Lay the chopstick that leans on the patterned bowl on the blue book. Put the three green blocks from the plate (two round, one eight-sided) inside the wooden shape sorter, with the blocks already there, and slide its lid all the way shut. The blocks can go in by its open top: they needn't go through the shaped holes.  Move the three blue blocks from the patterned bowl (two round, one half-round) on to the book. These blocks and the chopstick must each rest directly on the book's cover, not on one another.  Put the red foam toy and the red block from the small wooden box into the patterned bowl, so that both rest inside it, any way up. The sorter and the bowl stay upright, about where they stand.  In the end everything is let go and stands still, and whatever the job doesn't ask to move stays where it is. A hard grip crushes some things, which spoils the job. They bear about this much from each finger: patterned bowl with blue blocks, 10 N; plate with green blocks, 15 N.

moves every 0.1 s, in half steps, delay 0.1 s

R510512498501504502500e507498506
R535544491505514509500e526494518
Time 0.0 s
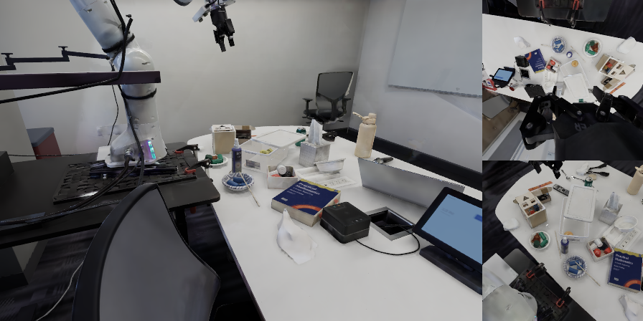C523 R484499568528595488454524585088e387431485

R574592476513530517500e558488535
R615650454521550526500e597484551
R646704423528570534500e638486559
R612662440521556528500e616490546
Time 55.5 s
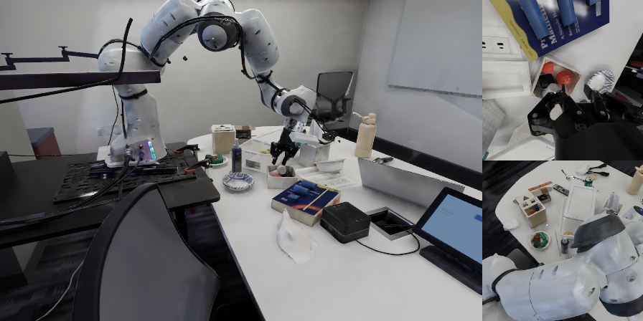C523 R541618519472596503412476459052e481479470

R507516506
R505514507
R505512507
R504506505
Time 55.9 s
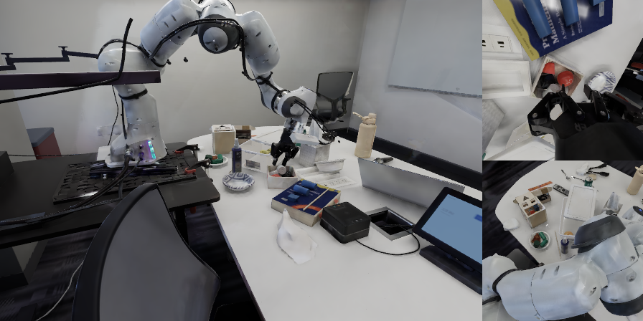C523 R541619520472596502413476457052e481480470

hold
hold
R500498496
R500500496
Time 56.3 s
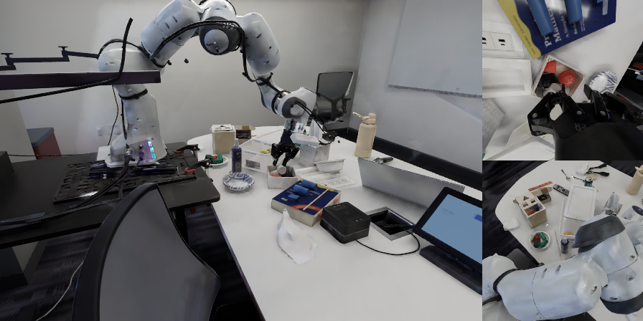C523 R542620520473596502413476457052e482481471

R499500496
hold
hold
hold
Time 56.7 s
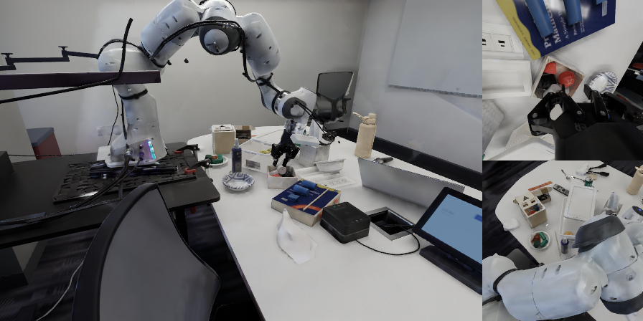C523 R541620520472596502413476457052e482481471

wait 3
R497514499
R497530499
R496550500
R497568503
R498574507
R502574510
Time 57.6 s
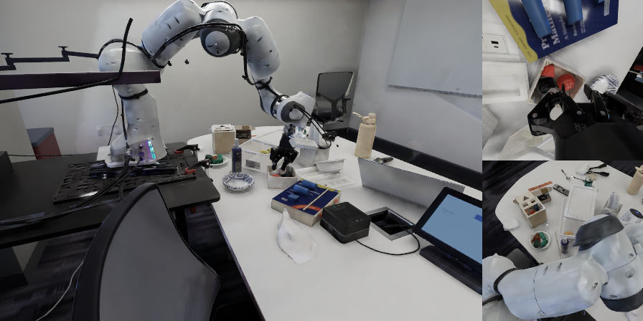C523 R540625518472596500413475457052e483483472

R504564511
R506556510
R508542510
R508534510
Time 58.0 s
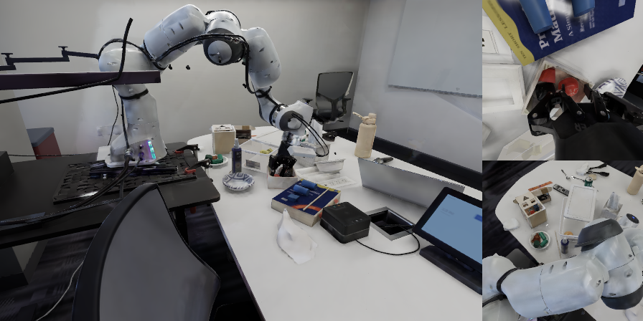C523 R539633519472596501414475456052e485489473

R507524508
R503522507
R500520506
R498520507
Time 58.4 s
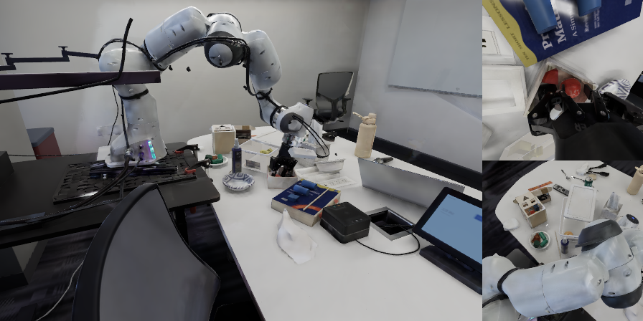C523 R540635519473596501413476456052e485490473

R498518507
R496518506
R498512505
R499506503
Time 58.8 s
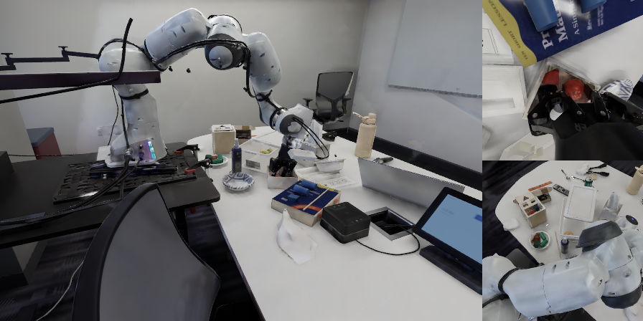C523 R540637519473596501413476456052e485492473

R499504503503502501460
R501502502502502499460
R501502504502502499460
R501502504502502499460
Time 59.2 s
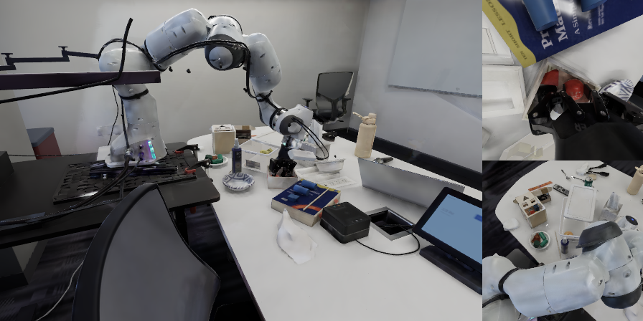C523 R540637519473596501413476456049e486492473

R501502504502502499460
R501502504502502499460
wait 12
R501486504
R501472504
R501446504
R501422502
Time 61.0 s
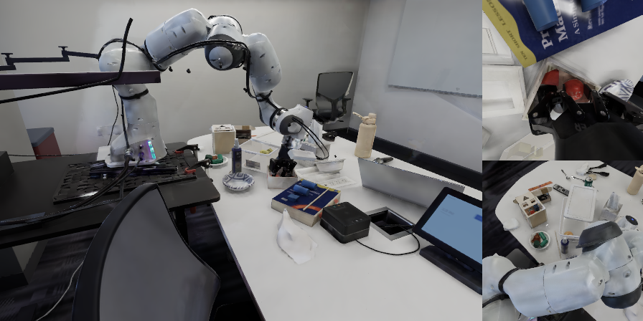C523 R540637520473596502413476456048e485491473

R496380500
R485344495
R459328492
R434326489498500505490
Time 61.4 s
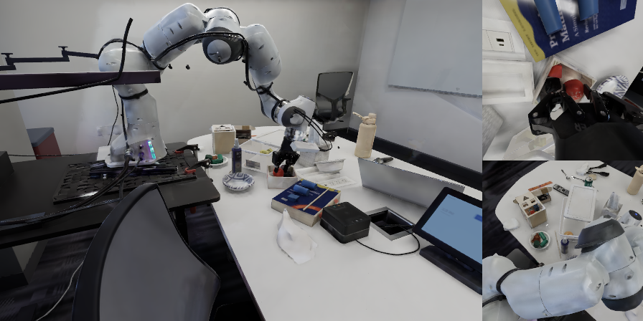C523 R544626521475597503413479456048e483485471

R399362487497500508490
R374398484497500508490
R344452485497502508490
R327490485498502505490
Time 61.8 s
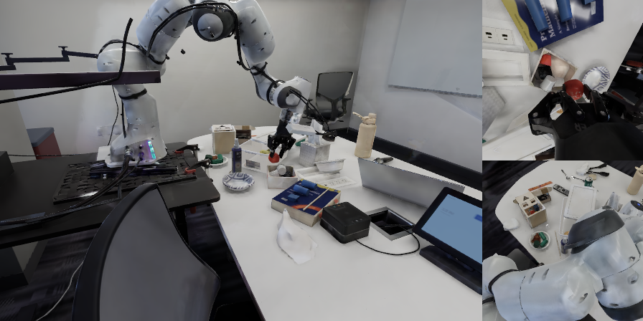C523 R535609522474597502413478455048e476471469

R327518489
R334532486
R360534481
R379530480
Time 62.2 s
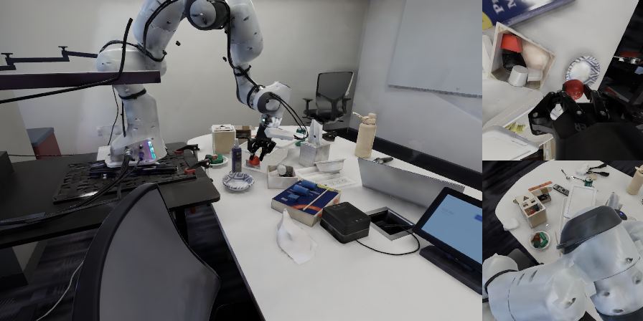C523 R512615523471596503414476456048e473465468

R404520479
R423512482494500496490
R445502485494500496490
R460494485494500496490
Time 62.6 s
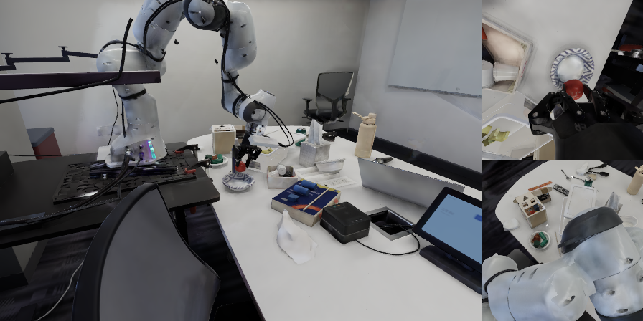C523 R498622522471596504414476456048e473465468

R477486485494500496490
R489482483494500496490
R494480483494500496490
R495480482494500496490
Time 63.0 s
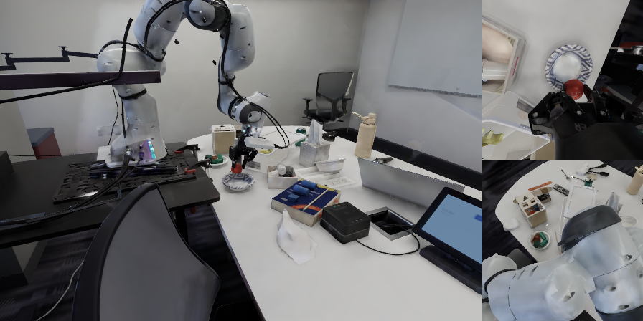C523 R494624522471596504414475456048e473465469

R495480482494500496490
R496480484494500496490
R497480486
R498484490
R498490494
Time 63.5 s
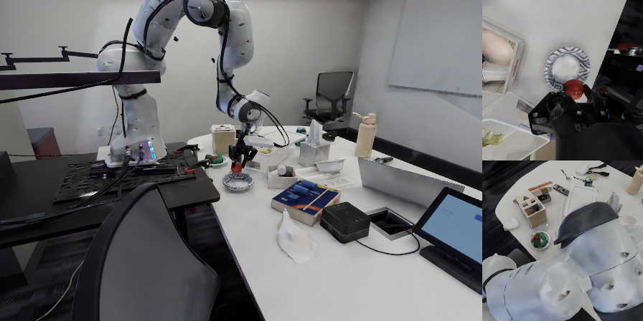C523 R494622521472596502413476457048e472463469

R499496496
hold
R501504502
R501506504
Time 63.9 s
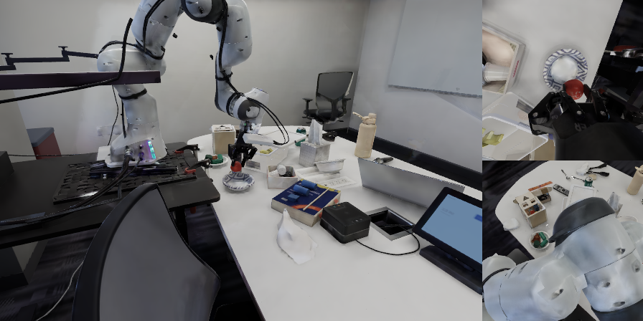C523 R494620520473596501413476457048e470461470

R500504504
R500504504
R500504504
R500504504
R500504504
R500504504
R501504504
R501504504
R503502503
R504502500
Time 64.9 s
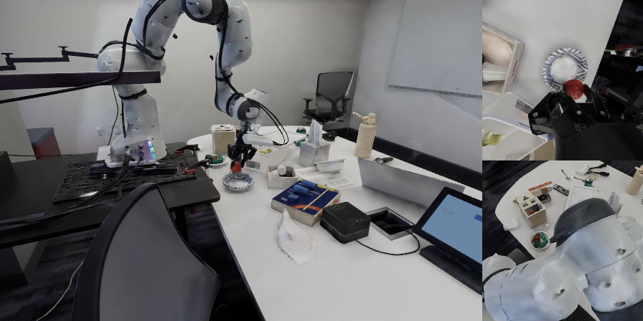C523 R493621520473596501413476457048e471462470

R504500500
hold
hold
hold
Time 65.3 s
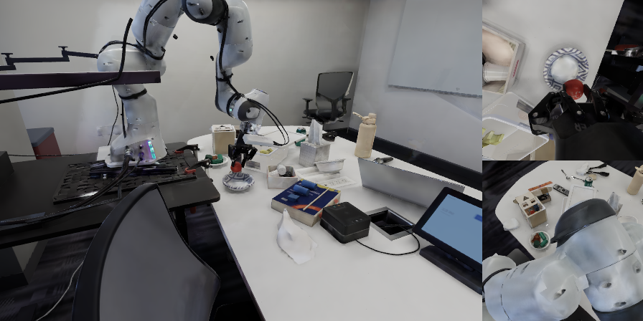C523 R494621520473596501413476457048e471462470

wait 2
R502518499
R502538499
R504562499
R504578500
R505578502
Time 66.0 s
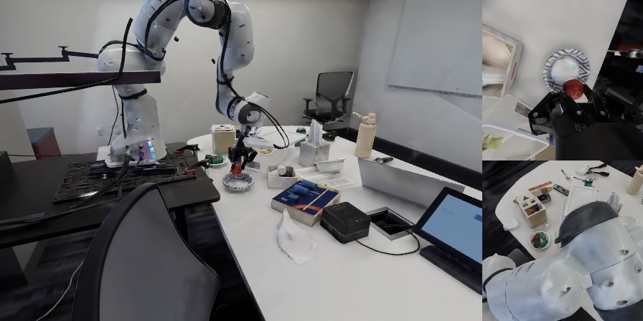C523 R494625520472596502413476457048e473465470

R506572504
R508556503
R508542503
R510526503
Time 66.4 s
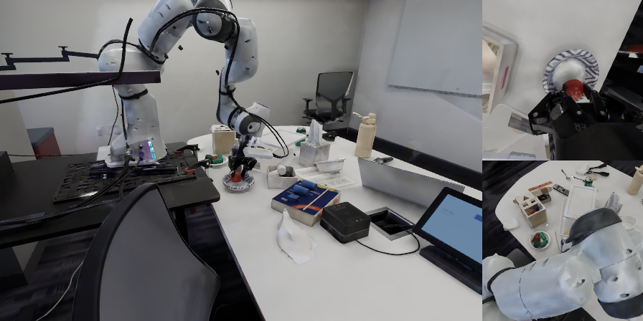C523 R494635520471596502413475457048e478473471

R507514502
R506506500
R506502500
R506502498
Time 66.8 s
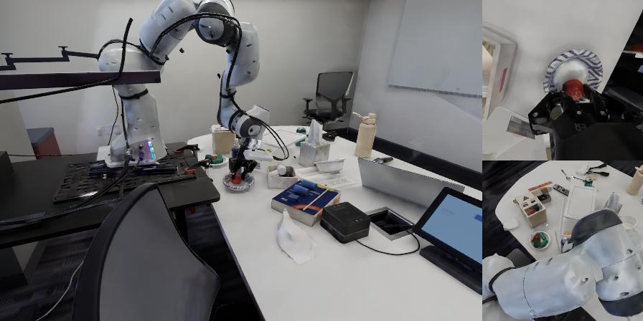C523 R494637520471596503413475457048e479475471

R506502498
R504502499
hold
R502500499499500498514
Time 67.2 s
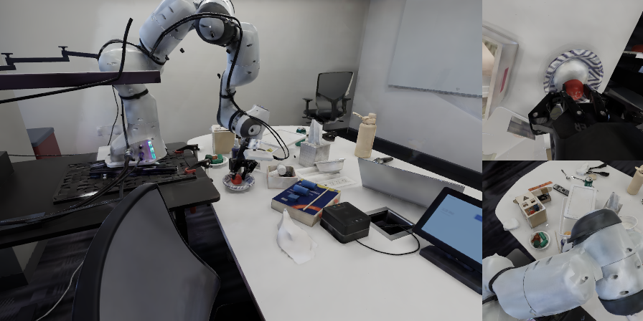C523 R494637520472596502413475457048e480475472

R502500499499500498511
R502500499500500500511
R501500497500500500506
hold
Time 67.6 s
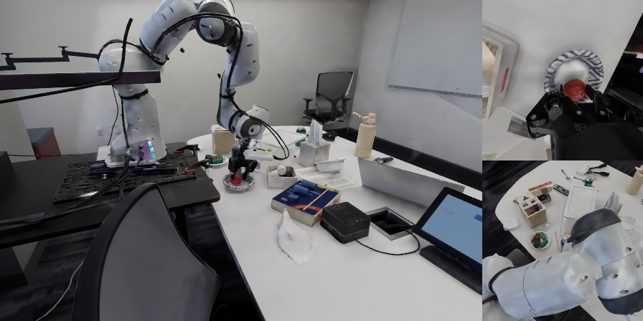C523 R495637520472596502413476457059e480475472

hold
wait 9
R500482500
R500466500
R506444500499510498500
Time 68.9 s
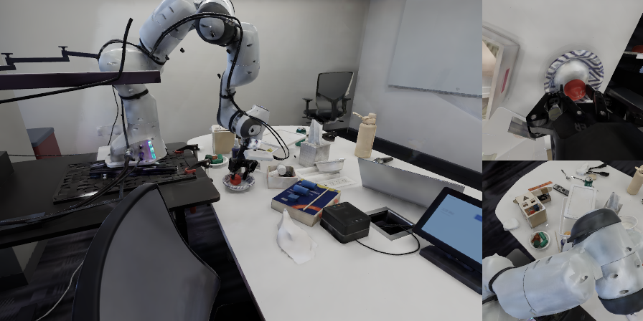C523 R495637520473596502413476457059e479475472

R509422496499522498500
R515420494497542499500
R521424492497558497500
R525442493496568495500
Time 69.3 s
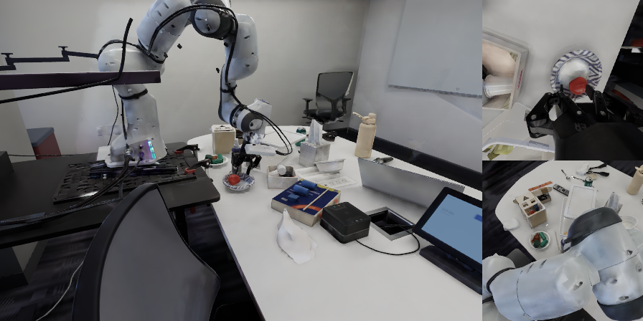C523 R499630521475597505408478468059e477470470

R529456497496574495500
R528468500496576495500
R532476499496576495500
R531480497494576496500
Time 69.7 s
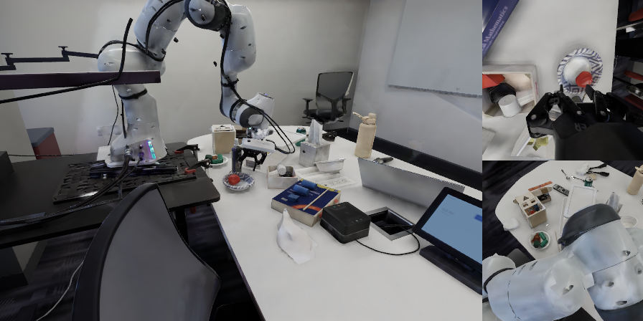C523 R506625521482598512402481503059e474466470

R533482496492576497500
R532482501492576497500
R533480502490576495500
R532480501490576497500
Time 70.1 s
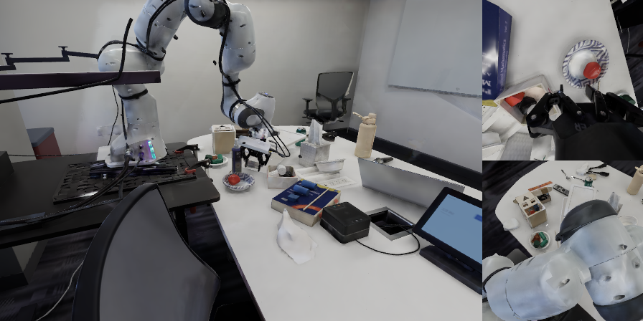C523 R512624521489598516410484540059e473465472

R532480499489576498500
R532480499489576498500
R531480497489576498500
R532480499489576500500
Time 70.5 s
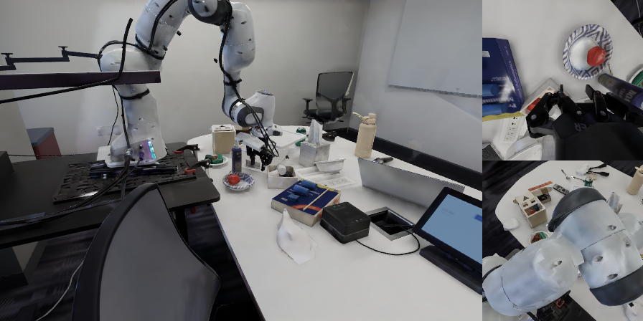C523 R518623521496599514431487571059e473463479

R533480498489576500500
R536482499490576502500
R538482498490576502500
R540484500491576504500
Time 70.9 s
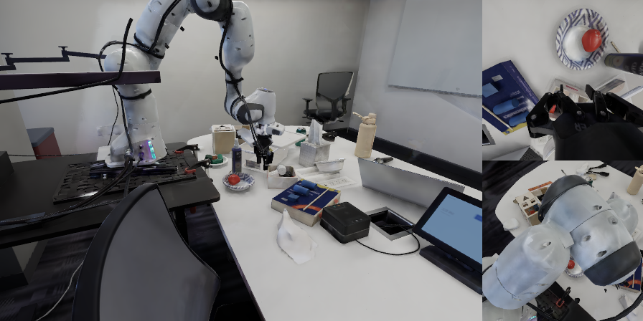C523 R523621521501599510463491592059e472461488

R539486500491576504500
R539486500491576505500
R536488499490576508500
R534488500491578510500
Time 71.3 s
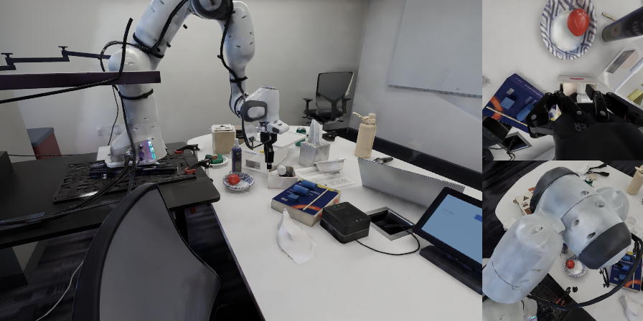C523 R530620521504600506500494600059e472461495

R537488501492578512500
R537490503494578511500
R539492502496576512500
R540494504496576512500
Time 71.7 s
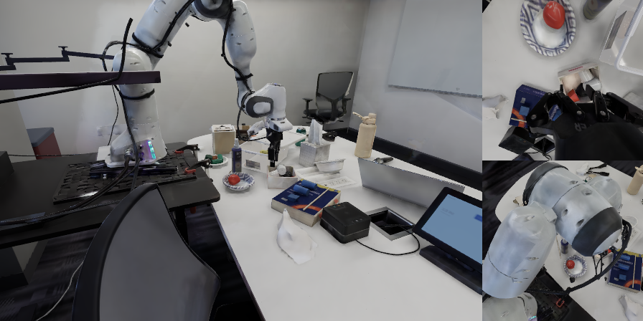C523 R537617520502600502538498592059e471461502

R542500503497576514500
R547502506497574514500
R550504509499572513500
R542508510498560511500
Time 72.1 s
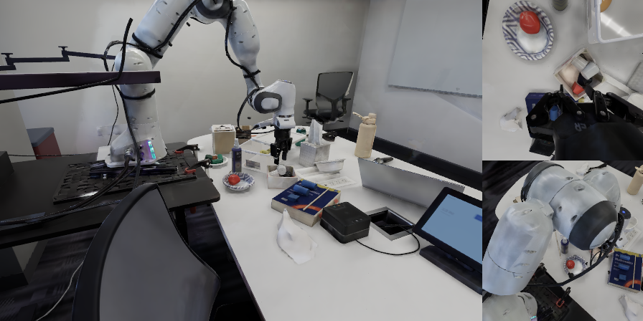C523 R544615520498600500569501572059e471462505

R533510509500546511500
R518512508499530509500
R505512509501518508500
R497512510500510506500
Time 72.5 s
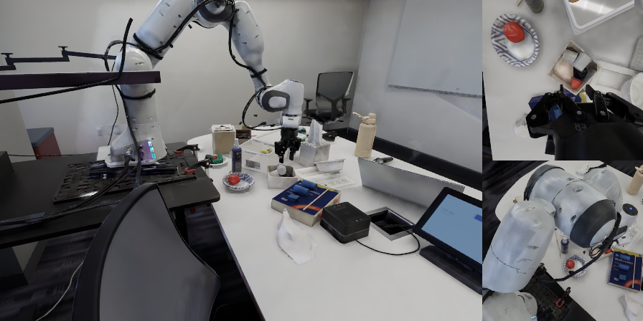C523 R550615520497600500583503556059e472465507

R493510509500506506500
R492510507500506506500
R492508507500504506500
R494506507500504506500
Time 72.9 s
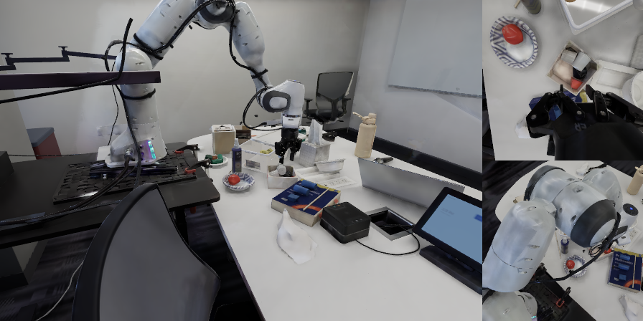C523 R550615520495600500584504554059e473466507

R498504505
hold
hold
hold
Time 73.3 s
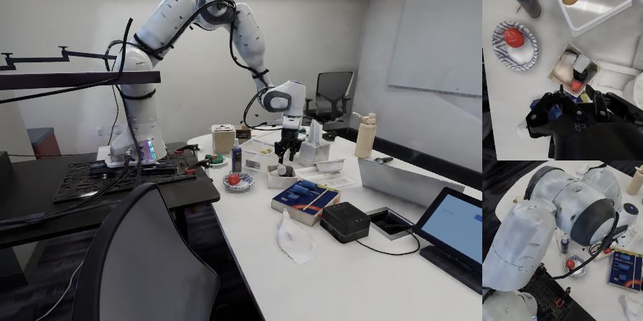C523 R549616521493600501585505553059e473467508

hold
hold
hold
R499508503500498500460
R501518504500498500460
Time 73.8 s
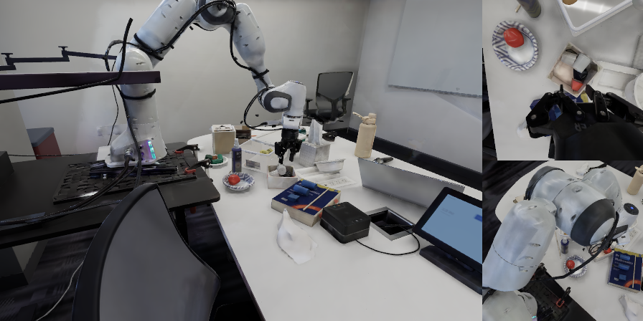C523 R549616521493600501585506553058e473467508

R503526507500496500460
R505532509500496500460
R508542510500494500463
R509550512500492500472
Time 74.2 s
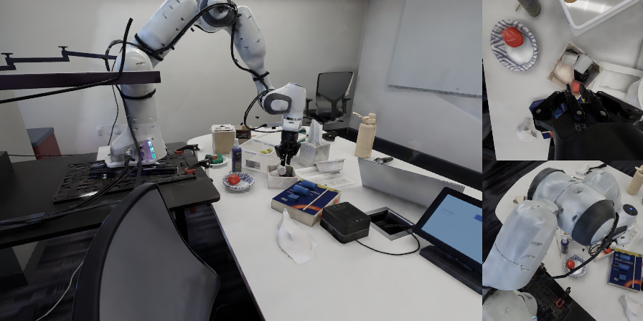C523 R549619521492600500585507553024e474469509

R511560513502490499481
R511566511502490499490
R512564508502492499500
R515560505503492497500
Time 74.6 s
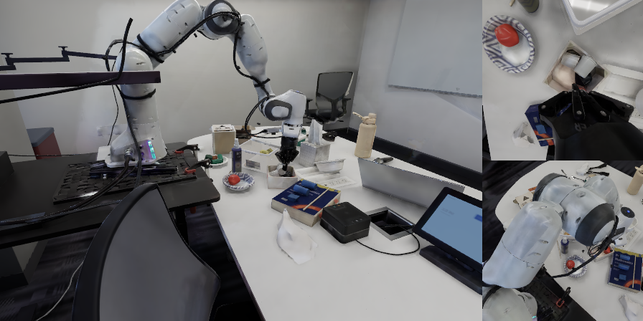C523 R549627523490599499584509554000e477475510

R515550505502494495500
R515542505504494494500
R514532503504494494500
R514524503505494496500
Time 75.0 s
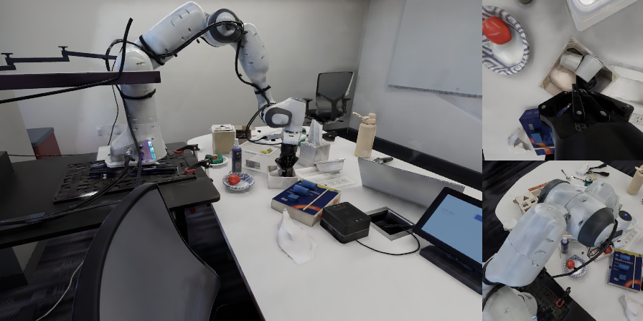C523 R549634523490599498583509555000e479481511

R512514504505496496500
R512508504505496496500
R510504503505496496500
R508502503505496496500
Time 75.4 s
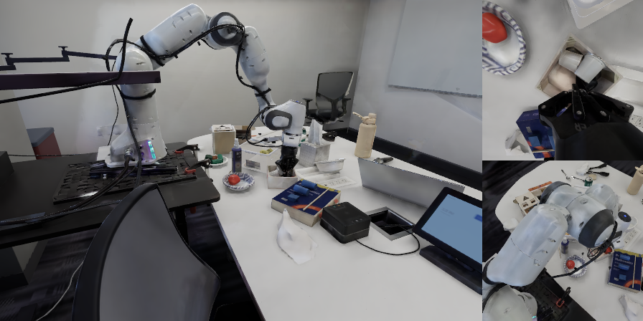C523 R549636523490599498583509555000e480483511

R508502503505496496500
R508502503505496496500
R507502502503496497500
R504502499
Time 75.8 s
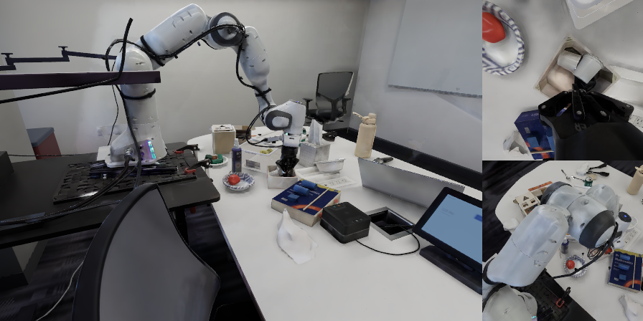C523 R550636523491600500583508555000e480483511

hold
hold
hold
hold
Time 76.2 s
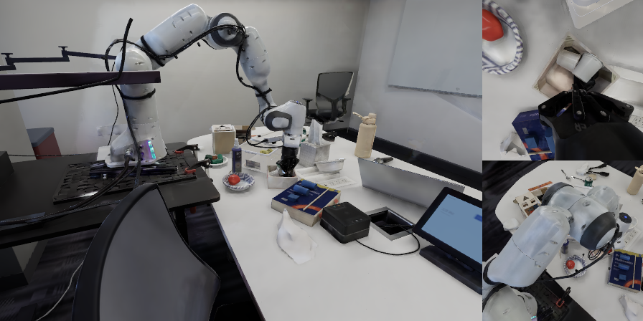C523 R551636523492600501582507556000e481483510

hold
hold
R498500494500510500500
R499500492499522498500
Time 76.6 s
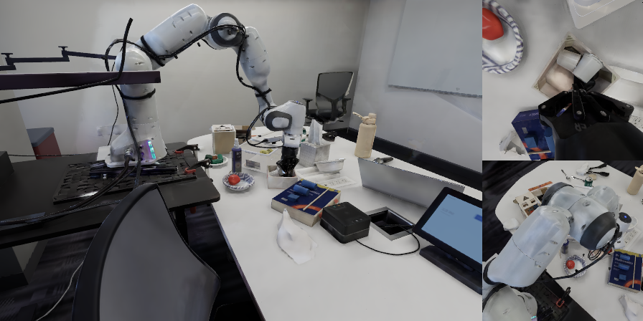C523 R551636523492600500582507557000e481483510

R500502489499532498500
R499502487499538498500
R495502487499538496500
R493502488499538496500
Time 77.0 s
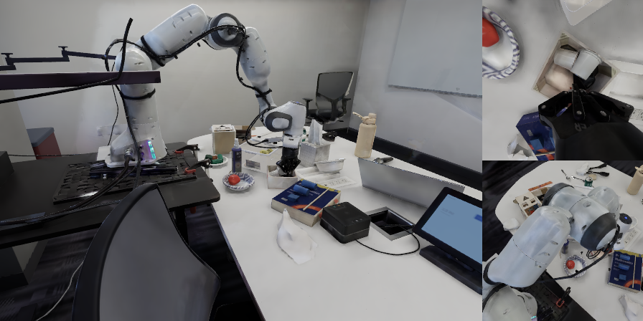C523 R551637522493600501588506547000e481483509

R486502486497534493500
R484500487496532491500
R482498486496530491500
R478496483496530491500
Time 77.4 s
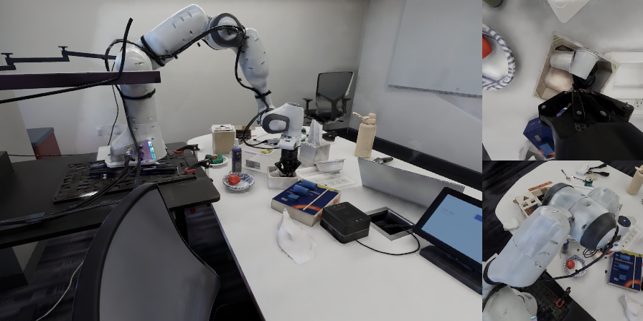C523 R551638521497600502594503534000e481483510

R480492482495534493500
R483488479494536496500
R487486477492538497500
R492482479493540498500
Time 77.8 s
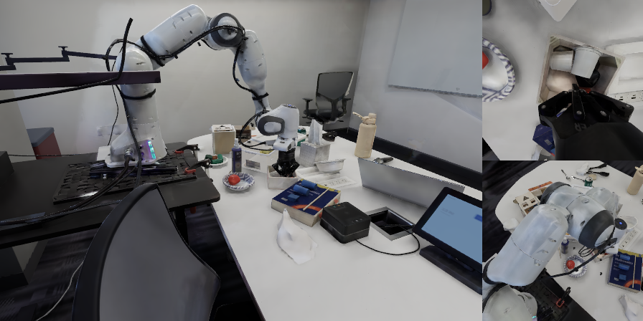C523 R549639519500600500598500521000e480483512

R494482483493542498500
R497482482493542498500
R498484484494532500500
R499484487496522500500
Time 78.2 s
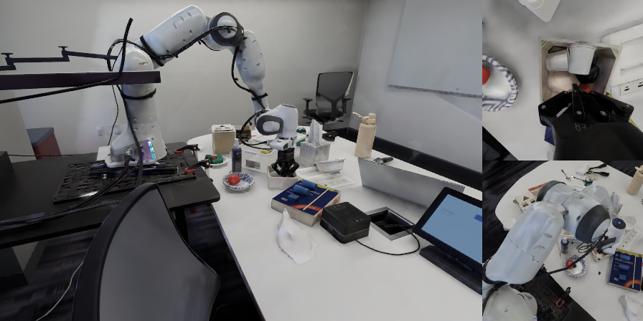C523 R549639518501600498600500504000e479483515

R494472496496514501500
R490460502498510501500
R490434506509510496540
R487410511521510492540
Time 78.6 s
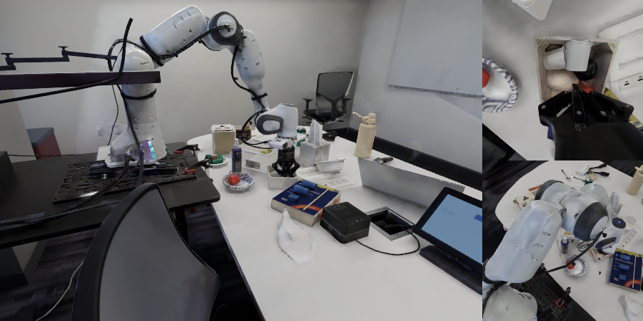C523 R549638517501600496600499499001e478482515

R493398515536510482538
R499392515548508475529
R496402512550506474520
R495414508546504476511
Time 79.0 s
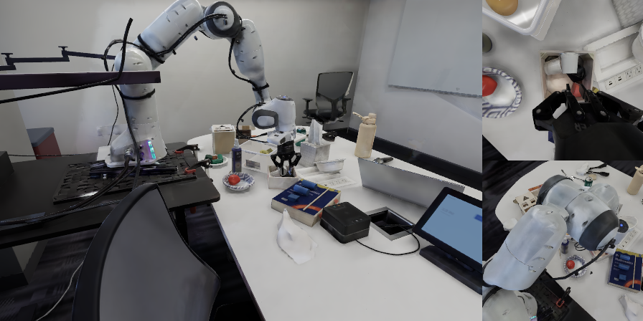C523 R551628521511598513599489494033e478474504

R491436505532502483500
R486456508522502490500
R480476510511502496500
R479488512
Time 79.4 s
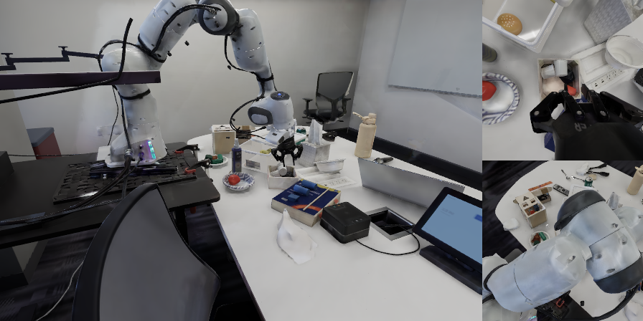C523 R553618522521593531598481491040e478470482

R478496510
R481500505
R482500498
R483502496
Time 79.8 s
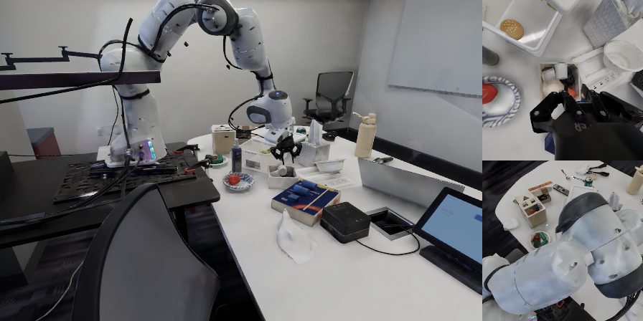C523 R553617524522592532598480491040e478470480

R486500497
R490498497
R494496500
R498494501
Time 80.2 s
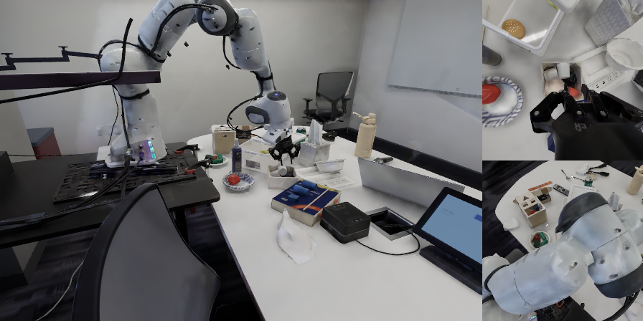C523 R551618523521592532598481490040e478470480

R500494500
R500494500
hold
hold
